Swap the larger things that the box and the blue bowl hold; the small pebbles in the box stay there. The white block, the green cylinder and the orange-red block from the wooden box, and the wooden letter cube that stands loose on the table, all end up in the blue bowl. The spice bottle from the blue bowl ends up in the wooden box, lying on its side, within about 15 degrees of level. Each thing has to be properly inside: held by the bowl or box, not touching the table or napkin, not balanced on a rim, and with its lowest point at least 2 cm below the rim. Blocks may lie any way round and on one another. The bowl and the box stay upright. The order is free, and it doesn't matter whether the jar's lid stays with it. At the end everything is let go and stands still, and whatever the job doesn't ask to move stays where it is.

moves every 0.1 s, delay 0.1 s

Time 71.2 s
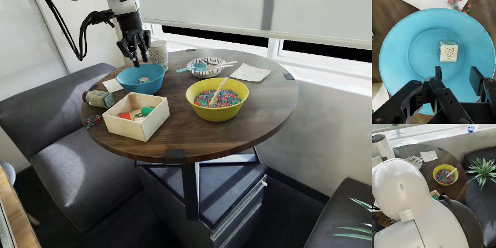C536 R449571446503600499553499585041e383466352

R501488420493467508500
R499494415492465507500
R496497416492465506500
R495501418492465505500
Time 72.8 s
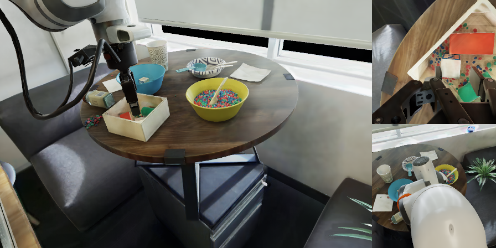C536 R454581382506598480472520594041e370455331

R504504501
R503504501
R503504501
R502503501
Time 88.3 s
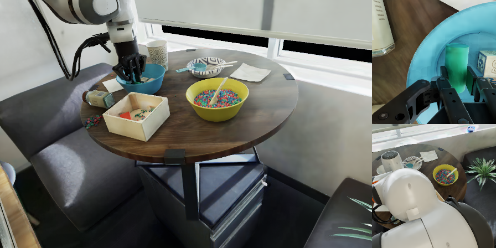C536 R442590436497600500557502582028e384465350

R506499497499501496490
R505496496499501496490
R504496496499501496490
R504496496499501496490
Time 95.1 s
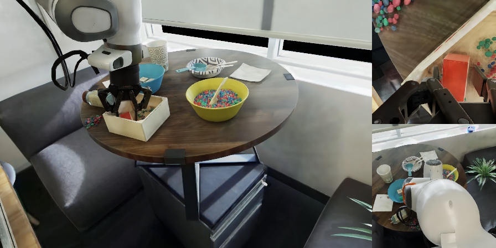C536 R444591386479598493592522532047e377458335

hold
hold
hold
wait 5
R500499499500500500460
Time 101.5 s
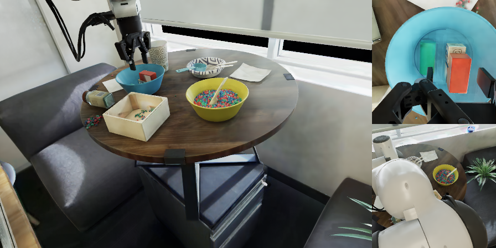C536 R445573444498600500554501584061e383465351

R413496441500487498500
R416503440501487497500
R430512447502490497500
R444518455503492497500
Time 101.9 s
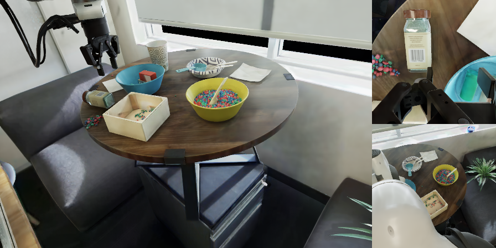C536 R421572431497600497543504590061e368457340

R471526471503496497500
R492533485503498497500
R503525494503499498500
R506516499
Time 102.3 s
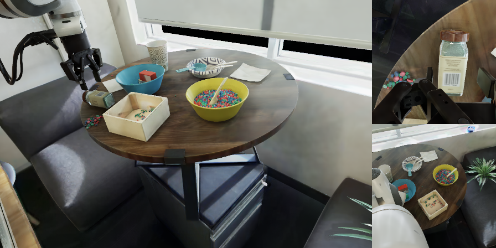C536 R410579423498600498539503592061e360454334

R507508500
R507503501
R506502501
R505502500
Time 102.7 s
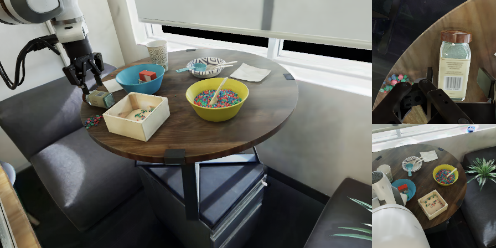C536 R410582423498600499539501592061e362454334

R504502499
R502502498
R501501499
hold
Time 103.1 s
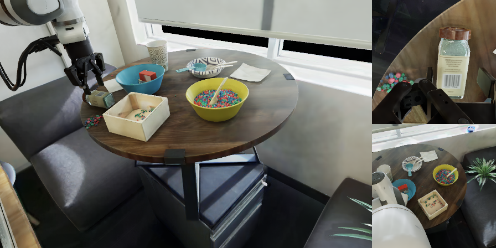C536 R411582423499600500539500592061e362454334

hold
hold
hold
R501513501499503499500
R502526501499505499500
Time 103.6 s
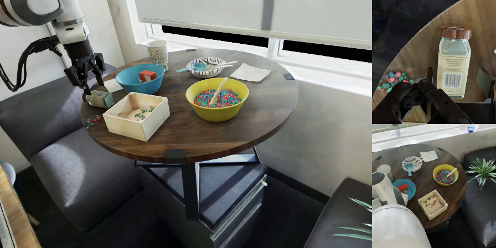C536 R412583423500600500538500592061e362455335

R501534501499504499500
R499536501
R499526501
R500514501
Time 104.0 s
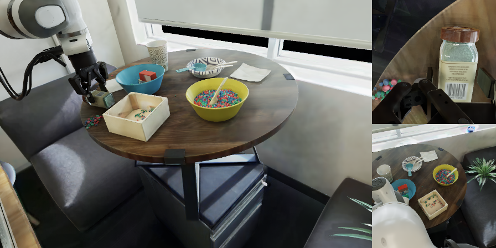C536 R412591422501600499539500592061e366456338

R500504501
hold
R501498502
R501498501
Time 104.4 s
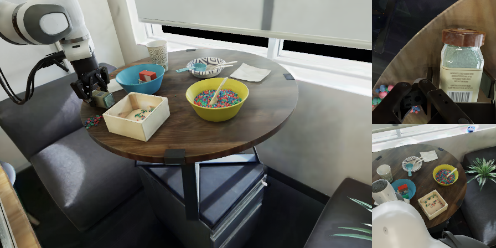C536 R412594422500600499540501592061e368457340

R500498501
R500498501
R500498501
R500498501
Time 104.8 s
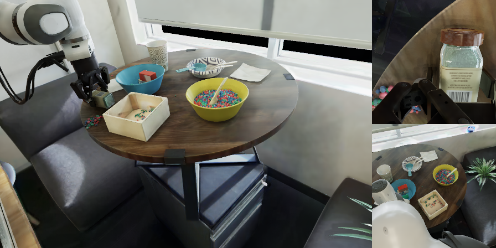C536 R412594422500600499541501591061e368457340

R500498501
hold
hold
hold
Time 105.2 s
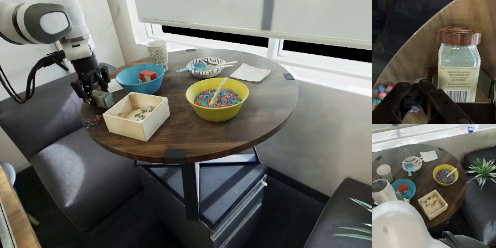C536 R412593423501600499541500591061e368457340

hold
R499499499500500500460
R499499499500500500460
R499499499500500500460
R499499499500500500460
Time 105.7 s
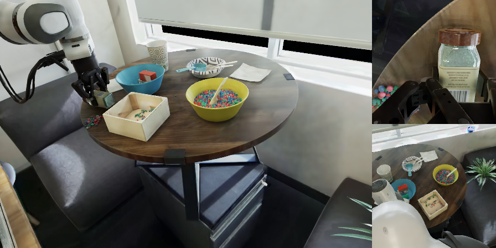C536 R412593423501600500541500591045e368457340

R499499499500500500460
R499499499500500500460
R499468499500500500460
R499437499
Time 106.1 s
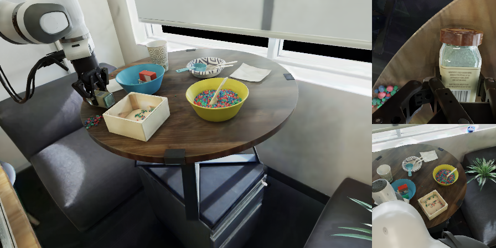C536 R412593423501600499541500591042e367456339

R499425500
R498425501
R505445492501488501490
R514466485501477502490
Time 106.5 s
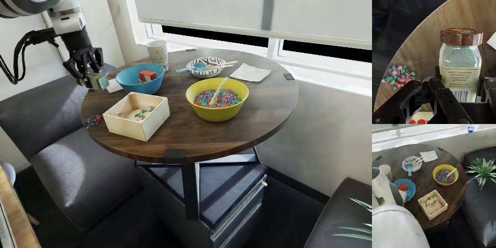C536 R413574423503600499542500591042e359454332

R528482474500464503490
R540490467500455504490
R544494464500451504490
R544495464500450504490
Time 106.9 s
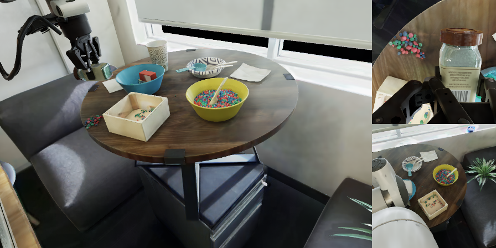C536 R421567415503600499508501600042e356453326

R542496466501450503490
R540497468501450503490
R541498468500451502490
R542499468500451502490
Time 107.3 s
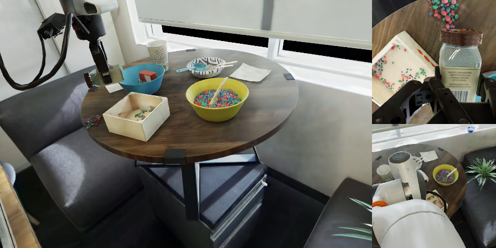C536 R434566404501600499459501591042e358453324

R545502467500451501490
R547506467500451501490
R545511471499457501490
R541516476499464501490
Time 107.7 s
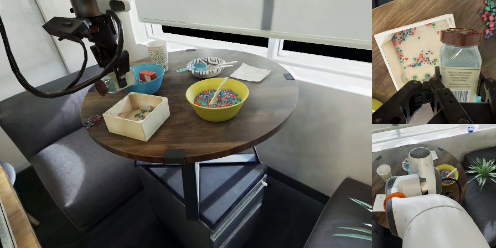C536 R445566393500600500422500562042e360453323

R529517488499478500490
R519517498500490499490
R513512504500496499490
R511508505
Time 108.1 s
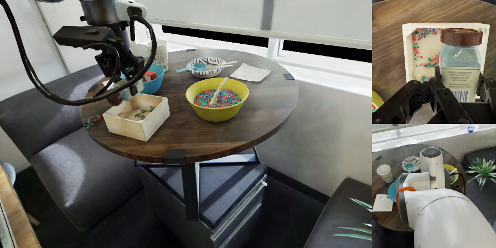C536 R451570388499600499411499545042e364453325

R511505505
R511503505
R511503505501498498490
R510503504
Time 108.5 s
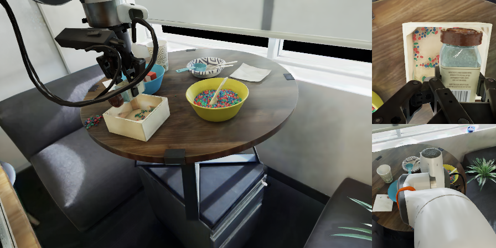C536 R451570389499600499411499545042e364453325

R507503503
R504502501
R502501500
hold
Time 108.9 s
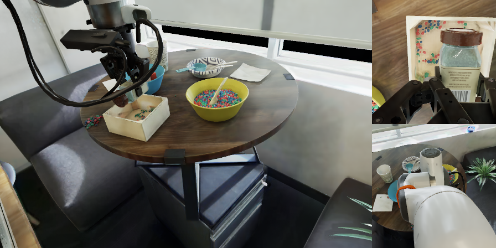C536 R453571390500600500410500543042e366454327

R500499498
R500499498
R499499499
hold
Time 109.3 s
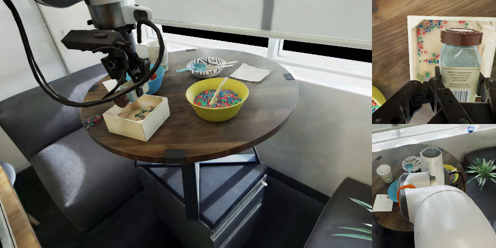C536 R454572390500600500410500544042e366454327

R498499500
R498499500
R499499500
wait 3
R499518499
R499537499
R498549499
R498554499
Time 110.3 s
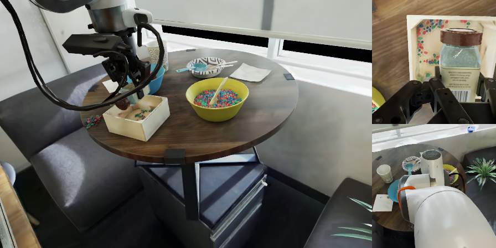C536 R454575390501600500410501543042e367454328

R499547500
R500538501
R501524501
R500513501
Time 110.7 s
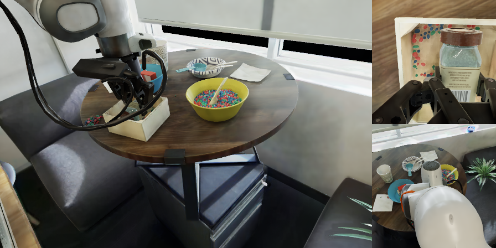C536 R453588389501600499410501543042e373456332

R500506501
R499506501
R499506501
R499506501
R499506501
R499506501
R499505501
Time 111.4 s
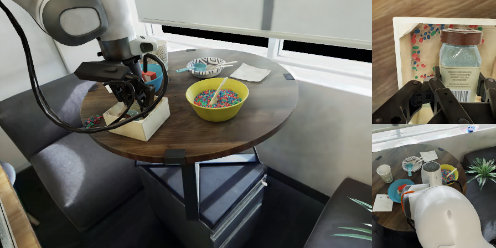C536 R454589389501600500410501543042e374456333

R499505501
R499505501
R499505500
R499505500
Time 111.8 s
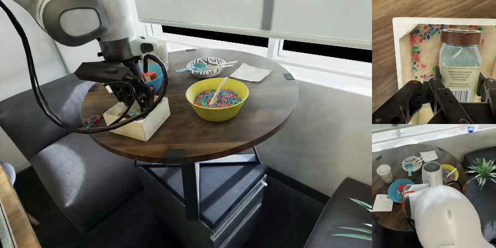C536 R454589389500600500410500544042e374456333

R499505500499500501540
R499504501499500501540
R499478501499500501540
R500449501500500500537
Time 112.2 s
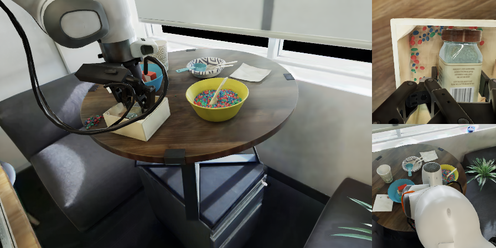C536 R453590389500600500410500543055e374456333

R501419500500500500529
R499398498500500500520
R496405495500500500511
R493421493
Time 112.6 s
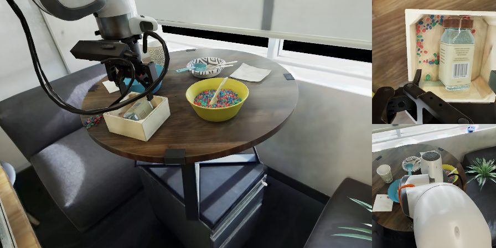C536 R455574391500600500410500543087e369455329

R492450491
R493473491
R494486492
R495490492
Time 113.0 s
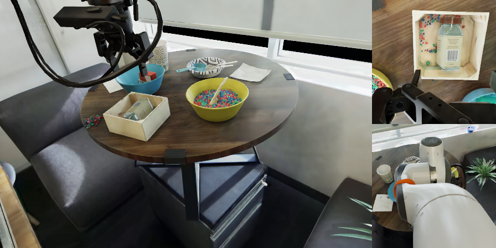C536 R455560391500600502410500543088e363453324

R496490493
R496490493
R497490494
R499491495
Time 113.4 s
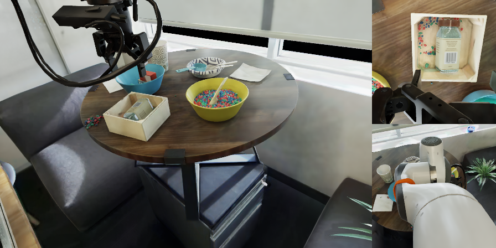C536 R454560391499600501410499543088e363453324

R499493495
R500496497
R500499498
hold
